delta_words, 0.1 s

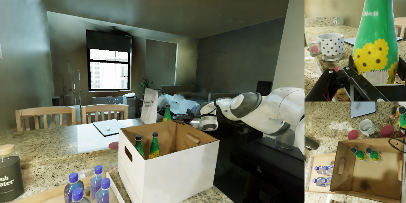R 116 347 1003, -100 0 4, 4 0 100, 65. Camera 549, 1 19 98, 100 -4 0

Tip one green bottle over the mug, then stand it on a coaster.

R right 1 up 1 tipaway 0 close 35
